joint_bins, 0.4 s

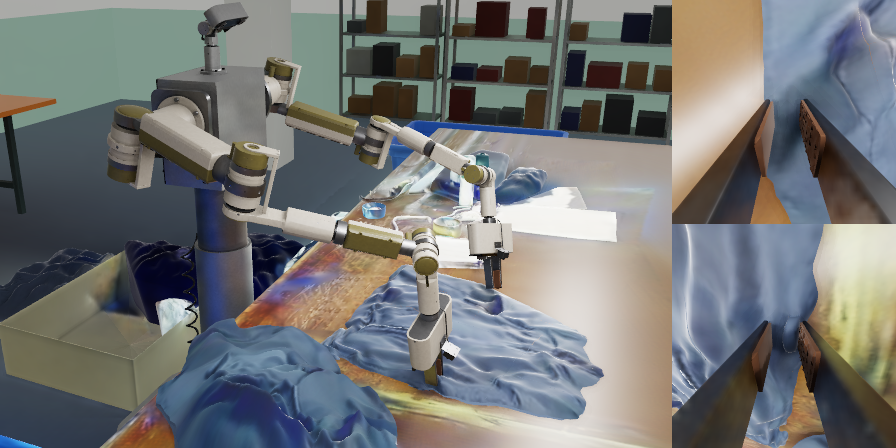R joints -15 71 -39 -82 -69 -154, 674 -319 38, 4 25 -97, -15 -95 -26, 23. L joints 16 82 -31 -102 57 18, 723 207 33, 19 -37 -91, -57 -79 20, 22. Camera 940 -1679 883, -32 88 -34, 94 34 0

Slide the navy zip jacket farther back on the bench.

135 122 115 127 123 138 65 122 119 107 133 132 113 68
